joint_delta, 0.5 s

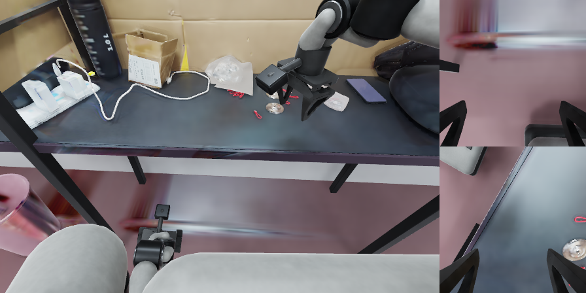R joints -69 56 -53 -123 -9 25 -93, 458 -106 110, 0 1 -100, 86 51 0, 65. L joints 39 16 3 -116 -3 44 -2, 359 246 -364, 51 9 -85, -1 -99 -11, 89. Torso joints 400. Base. Camera 64 62 392, 69 -1 -72, 0 -100 2

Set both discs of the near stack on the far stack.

R500500500500500500500501 B525502500
